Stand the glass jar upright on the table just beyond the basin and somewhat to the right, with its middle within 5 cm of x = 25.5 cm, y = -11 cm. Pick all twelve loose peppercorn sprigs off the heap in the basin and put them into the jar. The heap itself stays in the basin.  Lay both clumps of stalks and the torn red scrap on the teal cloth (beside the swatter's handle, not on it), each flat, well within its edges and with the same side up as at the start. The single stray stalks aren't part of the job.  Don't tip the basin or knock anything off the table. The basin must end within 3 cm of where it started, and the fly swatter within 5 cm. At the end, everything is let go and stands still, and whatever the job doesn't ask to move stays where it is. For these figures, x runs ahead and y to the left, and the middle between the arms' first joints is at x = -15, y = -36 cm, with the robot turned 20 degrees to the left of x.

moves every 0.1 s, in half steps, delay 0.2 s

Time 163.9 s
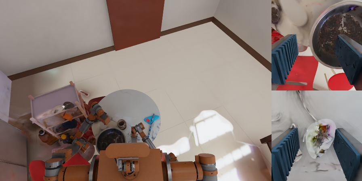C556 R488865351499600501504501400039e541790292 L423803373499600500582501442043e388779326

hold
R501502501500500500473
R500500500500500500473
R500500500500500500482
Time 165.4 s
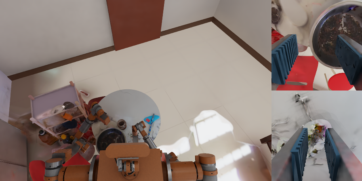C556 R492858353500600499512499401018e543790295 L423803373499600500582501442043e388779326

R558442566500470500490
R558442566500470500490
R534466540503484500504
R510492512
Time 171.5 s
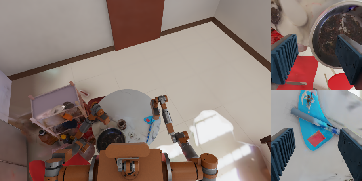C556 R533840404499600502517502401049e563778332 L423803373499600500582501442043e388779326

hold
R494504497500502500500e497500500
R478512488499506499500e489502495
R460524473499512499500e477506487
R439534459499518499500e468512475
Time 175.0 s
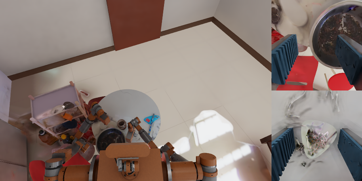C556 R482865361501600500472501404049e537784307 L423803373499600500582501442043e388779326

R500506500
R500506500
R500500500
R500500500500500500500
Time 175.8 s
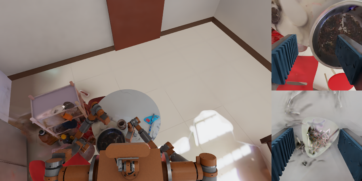C556 R481865362500600501471501404049e537783308 L423803373499600500582501442043e388779326

hold
hold
R500500500500500500465
R500498500500500500465
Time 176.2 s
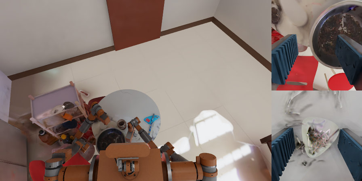C556 R481865362500600501472501404049e537784308 L423803373499600500582501442043e388779326

R500498500500500500475
R500500500500500500487
R500500500500500500494
R500500500500500500494
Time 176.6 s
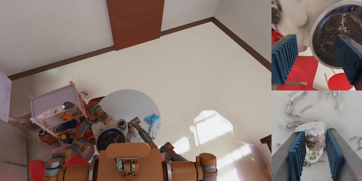C556 R481865361500600501472501404021e537784308 L423803373499600500582501442043e388779326

R500486500500500500494
R500472500500500500504
R522450526501484501500
R545432551501468501500
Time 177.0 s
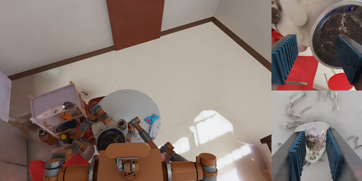C556 R482864361501600500472501404021e538784308 L423803373499600500582501442043e388779326

R532460536501482501500
R510492512
hold
hold
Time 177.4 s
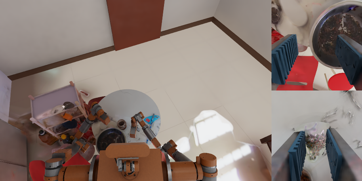C556 R488854369500600502485502401021e543784312 L423803373499600500582501442043e388779326

hold
R522508526500500497500e508494518
R579526588e534484557
R641532650498500496500e562468594
R676520675500502497500e575452612
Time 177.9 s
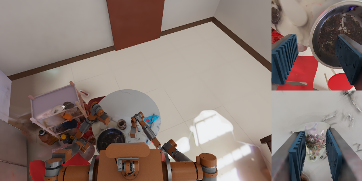C556 R491856372500600500486500401021e545783315 L423803373499600500582501442043e388779326

R660500657501504501500e572448598
R609492600500504503500e547460564
R545494540e521484525
R507498507
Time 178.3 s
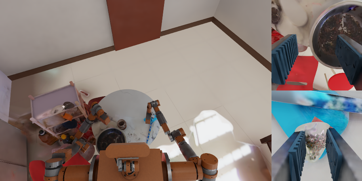C556 R524860405501600501485501401021e558775334 L423803373499600500582501442043e388779326

R501500499
hold
hold
hold
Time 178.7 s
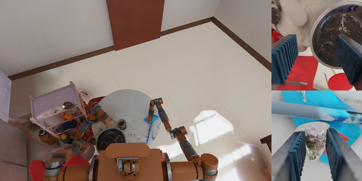C556 R527859408500600501485501401021e560773337 L423803373499600500582501442043e388779326

R500504500
R500506497
R500508497
R500508497
R500508497500502500500
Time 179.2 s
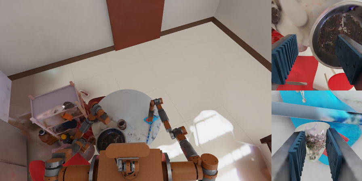C556 R527860408500600501485501401021e560773337 L423803373499600500582501442043e388779326

R500506500
R501506499
R500506500
R500508500
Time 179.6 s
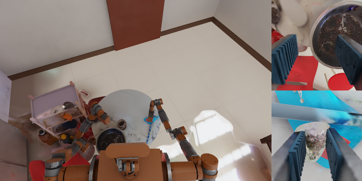C556 R528861407500600501484501401021e560773337 L423803373499600500582501442043e388779326

R500508500
R500506500
hold
hold
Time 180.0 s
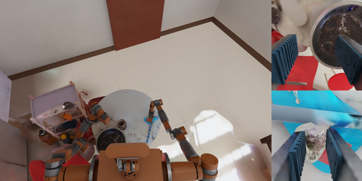C556 R528863407500600500484500401021e560773337 L423803373499600500582501442043e388779326

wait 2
R499500501
R496498504
R497498503
hold
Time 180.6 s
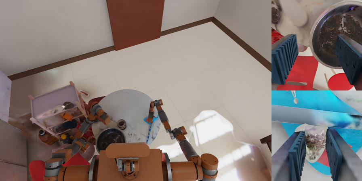C556 R527864407500600500484500401021e559773337 L423803373499600500582501442043e388779326

hold
hold
R500500500500500500514
R500500500500500500505
hold
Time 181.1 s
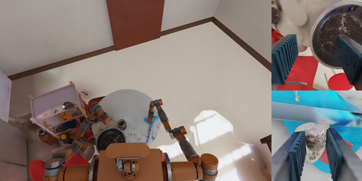C556 R527864407500600500484500401024e559772337 L423803373499600500582501442043e388779326

hold
hold
hold
hold
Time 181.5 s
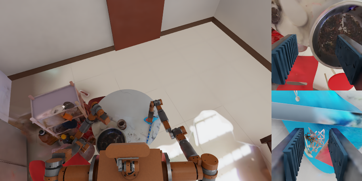C556 R527864407500600500484500401026e559773337 L423803373499600500582501442043e388779326

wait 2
R500486500
R500472500
R517452500
R535436498
R556442496
R571452492
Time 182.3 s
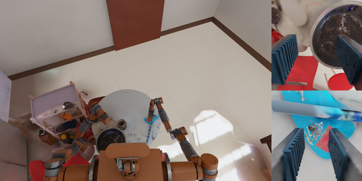C556 R528855407500600500484500401026e562774336 L423803373499600500582501442043e388779326

R576458492
R575458494
R576456492
R575456491
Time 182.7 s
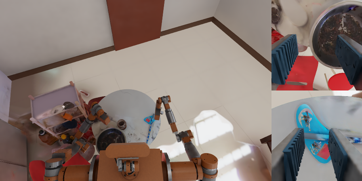C556 R543844405500600501484501401026e572778333 L423803373499600500582501442043e388779326

R542476496
R513496501
hold
hold
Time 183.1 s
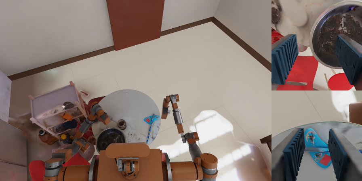C556 R556837404500600501483501401026e581779332 L423803373499600500582501442043e388779326

hold
hold
hold
hold
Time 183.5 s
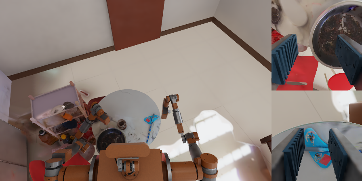C556 R556837404500600501483501401026e581780332 L423803373499600500582501442043e388779326

hold
hold
hold
hold
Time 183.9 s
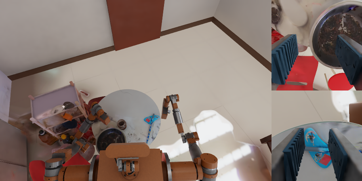C556 R556837404500600501483501401026e581780332 L423803373499600500582501442043e388779326

hold
hold
hold
hold
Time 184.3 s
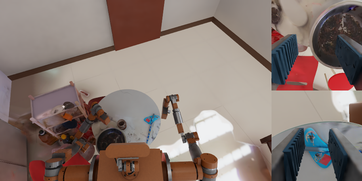C556 R556837404500600501483501401026e581780332 L423803373499600500582501442043e388779326

done
